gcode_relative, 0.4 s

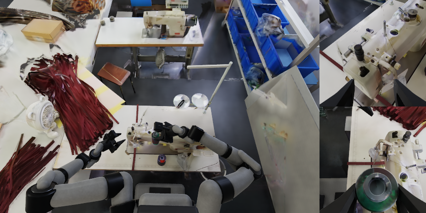R 355 41 374, 1 74 -67, 100 -2 -1, 42. L 366 250 298, 58 -67 -46, -78 -63 -6, 44. Camera 29 39 1270, 50 -1 -87, 1 -100 2

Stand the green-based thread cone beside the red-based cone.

T1 G91 G1 X-53.2 Y44.2 Z-84.6 A0.0 B-0.3 C1.2 S30.8
T2 G91 G1 X-0.5 Y0.0 Z0.5 A-0.1 B-0.1 C0.0 S44.2
